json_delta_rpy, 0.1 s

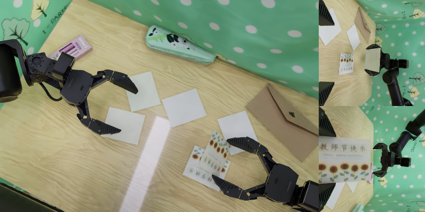R 277 -191 98, 6 96 -26, 100 -7 0, 88. L 298 44 118, 1 -96 -28, -100 -2 3, 102. Camera 184 -72 765, 23 9 -97, 38 -93 0

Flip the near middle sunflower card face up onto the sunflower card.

{"right": {"position": {"x": -3.5, "y": -3.4, "z": -8.9}, "rotation": {"roll": -2.8, "pitch": 0.0, "yaw": 0.3}, "grip": 0.72}, "left": {"position": {"x": -3.1, "y": 4.9, "z": -9.4}, "rotation": {"roll": 2.9, "pitch": 0.4, "yaw": 0.2}}}
